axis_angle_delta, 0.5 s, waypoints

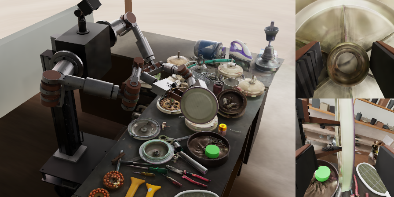R 552 -97 365, 95 -24 -17, -19 -94 28, 59. L 649 -98 336, 41 -91 2, 42 21 88, 44. Camera 872 -1471 1313, -28 77 -56, 94 34 0

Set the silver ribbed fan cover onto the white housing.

right position: 0.5 -0.1 -0.1; rotation: 0.98 0.21 0.07 0.1; gripper: 5.8
left position: -0.2 -0.2 0.0; rotation: -0.52 0.29 -0.81 0.2; gripper: 2.6
